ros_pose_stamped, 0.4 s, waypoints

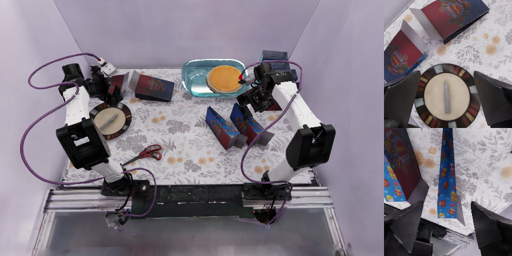R 297 -236 172, 24 18 -95, 54 -84 -2, 78. L 375 371 201, 67 -48 -56, -64 -76 -13, 91. Camera -220 27 942, 49 0 -87, 2 -100 1
right_pose: {position: {x: 0.2972, y: -0.2356, z: 0.1724}, orientation: {x: -0.948, y: -0.279, z: -0.143, w: 0.051}}
right_gripper: {position: 0.0781}
left_pose: {position: {x: 0.3753, y: 0.3713, z: 0.2010}, orientation: {x: 0.820, y: -0.331, z: 0.455, w: 0.107}}
left_gripper: {position: 0.0907}

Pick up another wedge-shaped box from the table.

right_pose: {position: {x: 0.2897, y: -0.2377, z: 0.1668}, orientation: {x: -0.951, y: -0.278, z: -0.125, w: 0.053}}
right_gripper: {position: 0.0784}
left_pose: {position: {x: 0.3755, y: 0.3714, z: 0.2011}, orientation: {x: 0.819, y: -0.331, z: 0.455, w: 0.107}}
